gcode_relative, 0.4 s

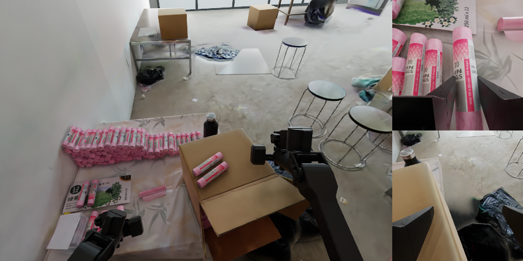R 356 -292 296, 80 -2 -60, -3 -100 -1, 86. L 189 282 49, 62 16 -77, 27 -96 1, 21. Camera -61 -25 819, 71 1 -71, 0 -100 -1

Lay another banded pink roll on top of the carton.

T2 G91 G1 X40.1 Y-55.4 Z76.2 A-3.1 B-4.7 C-11.8 S14.3
